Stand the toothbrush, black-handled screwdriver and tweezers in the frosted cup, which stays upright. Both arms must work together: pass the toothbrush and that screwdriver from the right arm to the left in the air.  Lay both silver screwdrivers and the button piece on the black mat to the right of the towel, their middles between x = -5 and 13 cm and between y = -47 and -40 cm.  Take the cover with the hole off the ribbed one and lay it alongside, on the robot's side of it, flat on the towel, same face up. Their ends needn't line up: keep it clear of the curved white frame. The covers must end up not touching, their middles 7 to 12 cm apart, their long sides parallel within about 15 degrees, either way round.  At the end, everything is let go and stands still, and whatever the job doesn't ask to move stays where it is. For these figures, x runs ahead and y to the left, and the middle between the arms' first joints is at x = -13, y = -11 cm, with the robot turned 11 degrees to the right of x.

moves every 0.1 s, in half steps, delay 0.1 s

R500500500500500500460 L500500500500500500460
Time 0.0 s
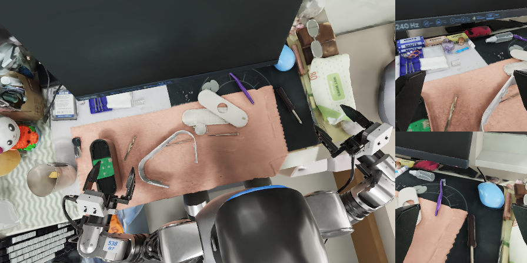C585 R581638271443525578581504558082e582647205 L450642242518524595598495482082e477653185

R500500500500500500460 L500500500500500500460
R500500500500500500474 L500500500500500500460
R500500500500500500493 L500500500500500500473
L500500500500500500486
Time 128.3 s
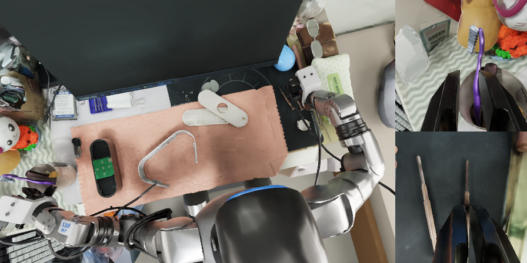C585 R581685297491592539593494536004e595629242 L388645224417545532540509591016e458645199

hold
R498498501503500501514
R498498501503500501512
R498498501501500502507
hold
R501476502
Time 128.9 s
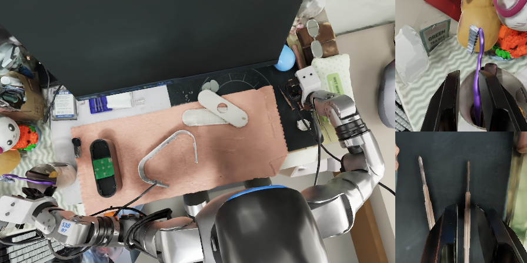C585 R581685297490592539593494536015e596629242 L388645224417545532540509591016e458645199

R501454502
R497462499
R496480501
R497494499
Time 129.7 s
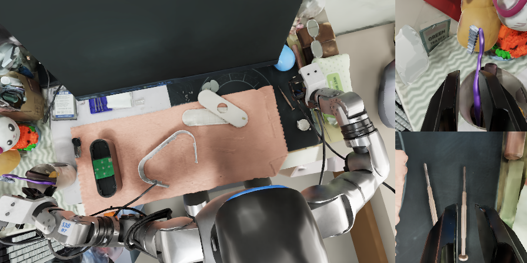C585 R581680297490591539593494536015e596627242 L388645224417545532540509591016e458645199

hold
hold
hold
R500484500499500498540
R500468500499500498540
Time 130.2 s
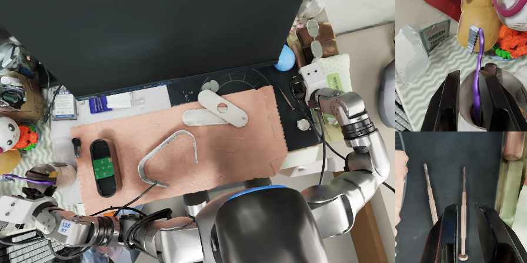C585 R581679297491591539593494536023e597627242 L388645224417545532540509591016e458645199

R484444494502492503540
R466430489507486507532
R453438484508482509519
R449452482508480512506
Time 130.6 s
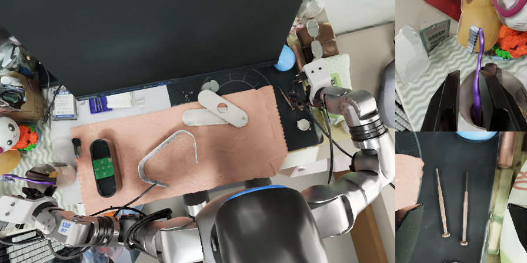C585 R577668295486590541591495542080e598623242 L388645224417545532540509591016e458645199

R467474487506486508500e509484492
R487488495502494503500e507484495
R493498500
R495504496
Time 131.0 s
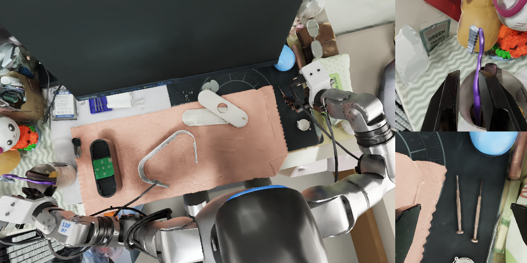C585 R573665294481589542588496547081e600621240 L388645224417545532540509591016e458645199

R498502501
hold
hold
hold
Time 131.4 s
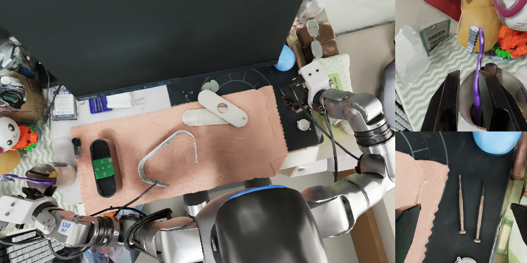C585 R573665294481589542588497547081e599622241 L388645224417545532540509591016e458645199

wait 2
R485512493498494501500e497510499
R448542477498480501500e487532502
R394568456498458501500e472560505
R344574435503440505500e457578505
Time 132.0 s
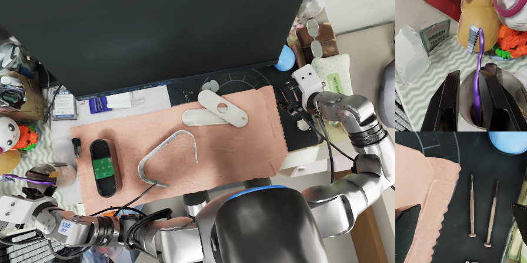C585 R564671290474589538583500556081e597627241 L388645224417545532540509591016e458645199

R321554424511434512500e447578505
R330526423516438516500e448566499
R380504442515456514500e463542499
R440498469509476506500e482520498
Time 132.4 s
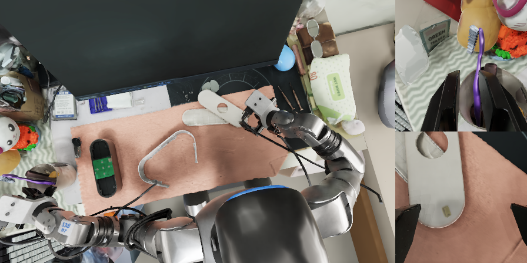C585 R537678279456584532561502579081e590638241 L388645224417545532540509591016e458645199

R478500486504490502500
R490500492
R493500493
R495500493
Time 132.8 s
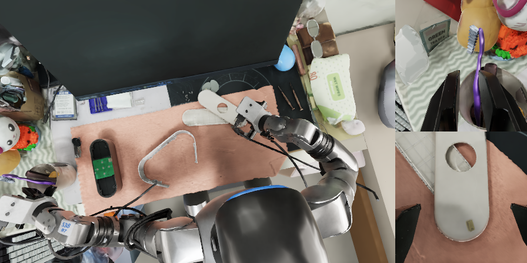C585 R533678277453582531556501583081e588639242 L388645224417545532540509591016e458645199

R495500493
R497500495
R498502497
hold
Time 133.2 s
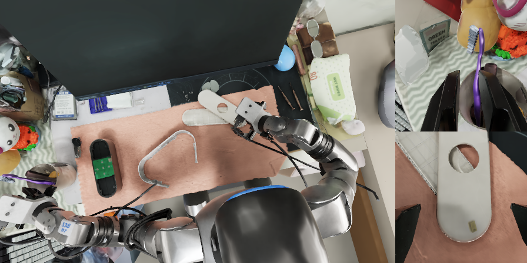C585 R532677277452582531555501584081e588640241 L388645224417545532540509591016e458645199

hold
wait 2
R498514501498502501500e499504498
R495540503e497506495
R496550505e495508493
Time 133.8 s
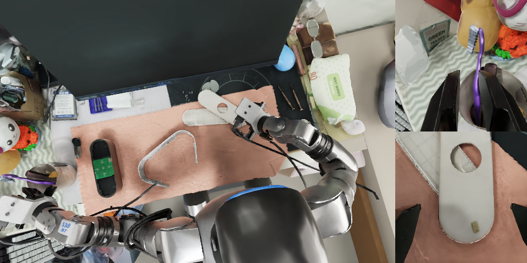C585 R532680276451582530555502583081e587640241 L388645224417545532540509591016e458645199

R498534504e498504497
R499514503
hold
hold
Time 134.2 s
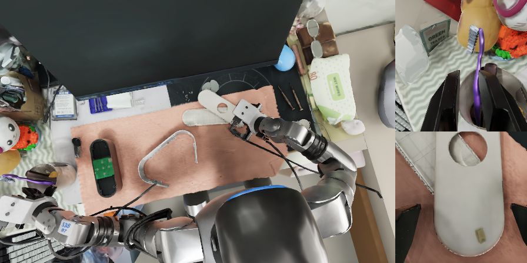C585 R531684277452582530555502583081e587641240 L388645224417545532540509591016e458645199

hold
hold
R501500502502498499460
R501498502502498499460
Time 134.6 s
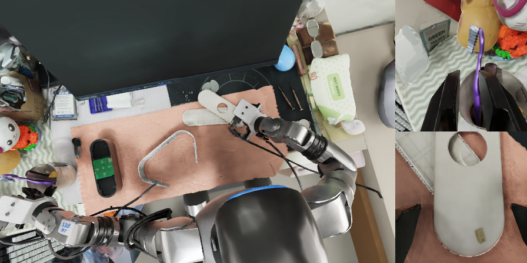C585 R532685277452582530555502583073e587641240 L388645224417545532540509591016e458645199

R501498502502500499460
R500498500500500500460
R500498500500500500460
R500498500500500500460
